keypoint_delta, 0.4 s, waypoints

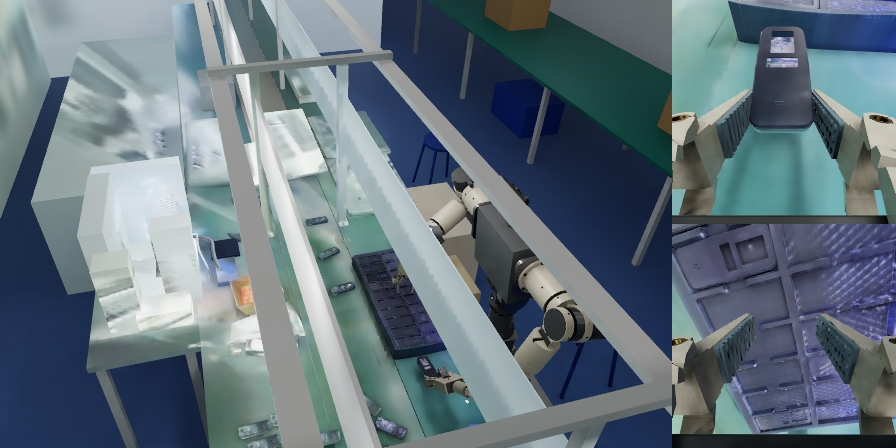R 295 1660 1724, -1 100 -1, 100 1 3, 50. L 365 1719 1318, -26 65 71, 94 0 34, 45. Camera 1777, 0 60 80, 100 0 0

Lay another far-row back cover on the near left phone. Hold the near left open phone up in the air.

R489507509497501517503501486 L500522498490499496512499505
